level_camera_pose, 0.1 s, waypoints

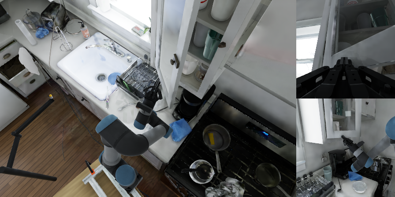R 54 939 579, 38 -66 64, 86 0 -50, 1. Camera 1457, 0 89 46, 100 0 0
R513735395538434564586500450001

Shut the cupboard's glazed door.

R518734395538433564586500450000
